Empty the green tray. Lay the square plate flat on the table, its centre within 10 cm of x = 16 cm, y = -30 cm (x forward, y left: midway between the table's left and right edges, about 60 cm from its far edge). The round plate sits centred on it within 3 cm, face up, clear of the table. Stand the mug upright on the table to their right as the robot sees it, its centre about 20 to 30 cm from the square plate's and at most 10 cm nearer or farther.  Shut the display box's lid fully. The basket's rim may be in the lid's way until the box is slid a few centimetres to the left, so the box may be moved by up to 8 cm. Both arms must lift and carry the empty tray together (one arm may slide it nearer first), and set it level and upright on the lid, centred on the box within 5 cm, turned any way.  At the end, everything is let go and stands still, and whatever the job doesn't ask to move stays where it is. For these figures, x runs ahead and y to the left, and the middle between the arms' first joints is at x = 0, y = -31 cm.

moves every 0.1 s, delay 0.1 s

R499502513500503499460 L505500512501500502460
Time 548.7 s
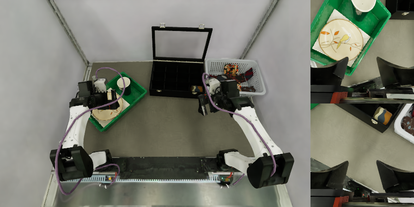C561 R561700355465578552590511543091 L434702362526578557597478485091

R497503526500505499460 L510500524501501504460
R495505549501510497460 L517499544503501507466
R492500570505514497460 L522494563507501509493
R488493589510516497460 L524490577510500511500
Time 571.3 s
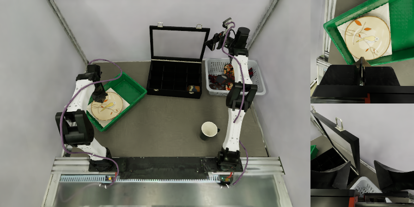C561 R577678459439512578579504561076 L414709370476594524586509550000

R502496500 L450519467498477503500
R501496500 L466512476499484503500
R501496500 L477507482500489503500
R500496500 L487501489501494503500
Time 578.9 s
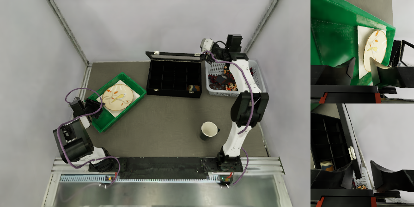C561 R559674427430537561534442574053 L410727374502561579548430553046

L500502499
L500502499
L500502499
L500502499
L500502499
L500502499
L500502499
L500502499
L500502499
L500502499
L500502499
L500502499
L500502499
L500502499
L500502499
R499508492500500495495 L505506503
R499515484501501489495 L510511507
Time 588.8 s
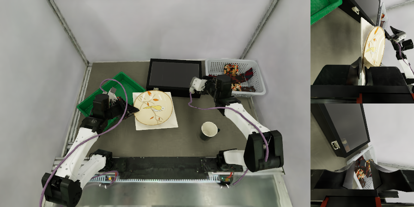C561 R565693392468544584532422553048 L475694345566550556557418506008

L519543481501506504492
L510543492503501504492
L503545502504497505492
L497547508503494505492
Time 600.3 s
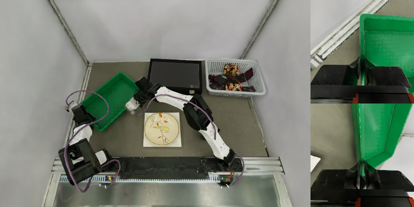C561 R463725384437576515441440555013 L392729353453567557567486573012

R497502501500501500488 L497496506502499502488
R497502501500501500488 L497496506502499502488
R498489501 L498483506502499502490
R498475500 L498470505
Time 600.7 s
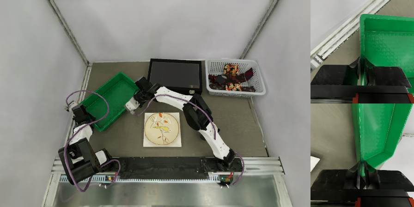C561 R463725385437576516441440555013 L391729354452567557567486573012

R499458500 L499453504
R499445500 L499440505
R500439499 L500435504
R503440496 L503437501
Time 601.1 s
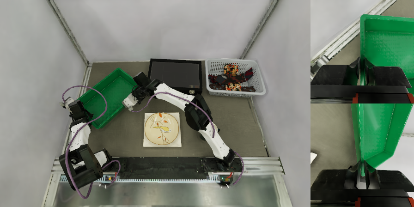C561 R461712386436575517443438554013 L390714356449564558567487573012

R505446493 L505445498
R505453491496500498490 L506451495498501497490
R505473490496499498490 L507470493497501496490
R506489490495499498490 L507486492496501496490
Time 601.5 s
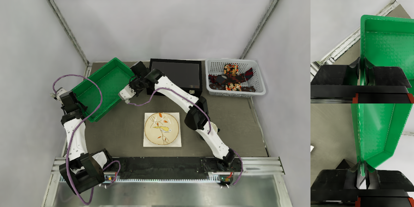C561 R461694387436574520444437553013 L389697357449562559567485573012

R506501490495499498490 L508498492496501496490
R504501492496499498490 L506498494498501497490
R502498495 L504494498
R501496497 L503492500
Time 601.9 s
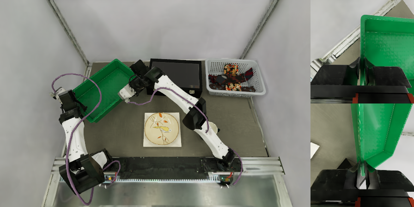C561 R462695385437576517442440556013 L390699355450566557567487573012

R501497498 L503491500
R500496499 L502491501
R500496499 L501491502
R501496500 L501493504
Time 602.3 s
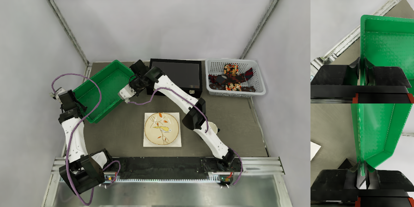C561 R462696385438577516442441556013 L390699354450567555566488574012

R501496500 L501494505503501500490
R501496500 L501495505503501500490
R501496500 L501495505
R501496500 L501495505
R501497500 L501496505
R501497500 L500496504
R501497500 L501496504
R501497499 L501497504
R501497499 L501497504
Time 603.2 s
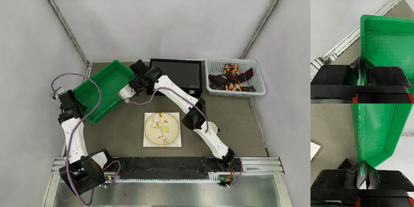C561 R462695385437576516442441556013 L390698354450566556566488574012

R501498499 L500498504
L500499504
L500500503
hold
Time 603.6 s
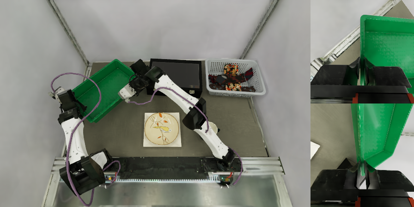C561 R463695385437576516442440556013 L391697355451566557567486573012

R499501498
R499501498
R499501498
R511500498500503500490 L509500509500502499490
R524499499500506500490 L518499518500506499490
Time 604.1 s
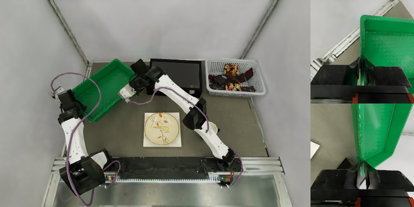C561 R463695385437576517442440556013 L391697355451565558567486573012

R542497500500511500490 L532497533500511500490
R550490503502515501490 L539493542500514500490
R551490505502516502490 L541491548501515502490
R549492506503517502490 L541493550501515502490
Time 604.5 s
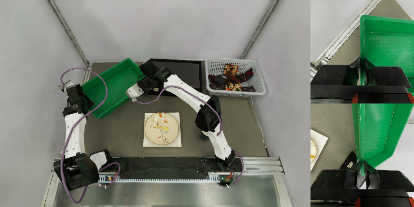C561 R478694384441578523449442564013 L402696365461567564577485562013

R547495506503517502490 L541495551500515503490
R546496505502518502490 L542496552500515503490
R545496505502519502490 L544496553500516503490
R544495505502519501490 L545496554500517503490
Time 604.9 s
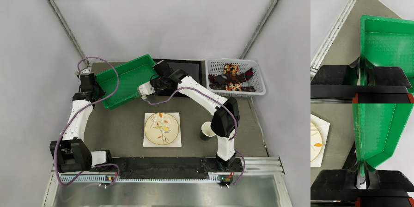C561 R496692385447577535463442572013 L418695381475567570587484546013

R544496508502517501490 L548497552500515503490
R545497511502515501490 L550498549500514503490
R546499513502514501490 L553500547500512504490
R546500513502513501490 L553501546500512504490
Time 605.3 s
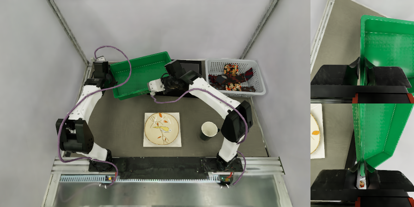C561 R512691387455577545478441578013 L435693398489566574594483529013

R545502513502514501490 L554503547500513504490
R543503513501514501490 L554504548499513504490
R541504512501515502490 L555506548499514504490
R540505512500515502490 L555508548498515504490
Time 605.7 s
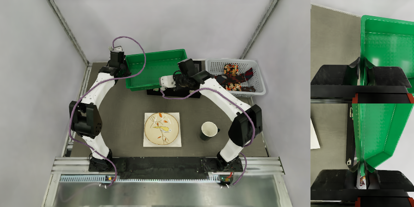C561 R529690390464576554491440579013 L455693415502564577598482513013

R538506511500515502490 L555510545497515505490
R537507511499514501490 L554511543497515505490
R528512509499512501490 L542516533497512505490
R520517507499509501490 L531523522496509506490
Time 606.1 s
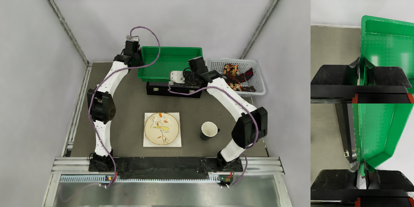C561 R546690395475575561507439579013 L478692434518562577598481493013

R508525503498504501490 L512531508495504507490
R501529502 L501533500495501507490
R497527502 L494532496496499506490
R496524503 L493529496497499506490
